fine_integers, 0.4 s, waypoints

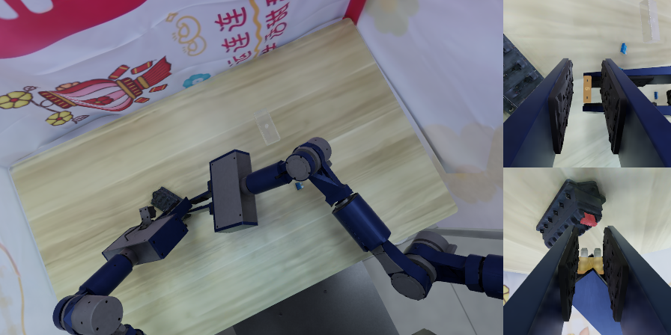R 454 150 81, 12 72 -68, -93 32 18, 16. L 466 173 97, 35 -60 -72, -15 -79 59, 18. Camera 372 51 868, 14 -8 -99, -43 -90 1
45396,14959,8126,-13603,20603,7928,1572,46560,17348,9686,24342,-429,5074,1838

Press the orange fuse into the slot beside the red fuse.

45394,14958,8120,-13604,20604,7928,1206,46563,17343,9683,24327,-458,5075,0
